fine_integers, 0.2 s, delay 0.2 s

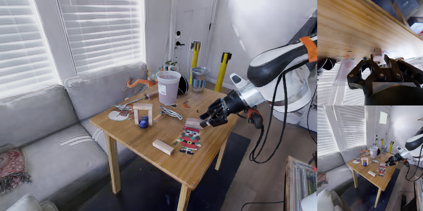R 484 51 34, 65 27 -71, -38 93 0, 46. Camera 339 587 433, 47 -71 -53, -83 -56 1
48388,5129,3427,-4567,23239,1886,4638

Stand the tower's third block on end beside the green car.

49196,5183,3270,-4583,23235,1781,4643
